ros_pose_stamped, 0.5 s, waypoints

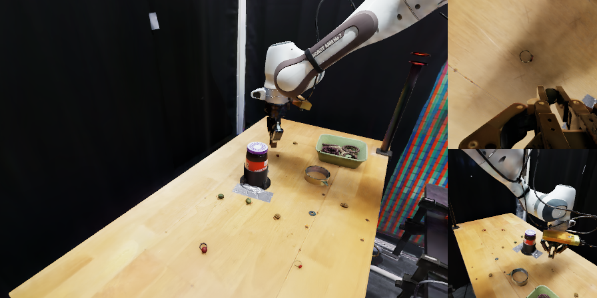R 693 -50 72, -2 -1 -100, -68 74 0, 17. Camera 357 658 484, 55 -67 -50, -78 -63 -1
pose: {position: {x: 0.6928, y: -0.0499, z: 0.0722}, orientation: {x: 0.363, y: -0.932, z: 0.003, w: 0.012}}
gripper: {position: 0.0167}

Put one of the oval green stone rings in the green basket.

pose: {position: {x: 0.6193, y: -0.1549, z: 0.0922}, orientation: {x: 0.045, y: -0.999, z: 0.002, w: 0.000}}
gripper: {position: 0.0000}
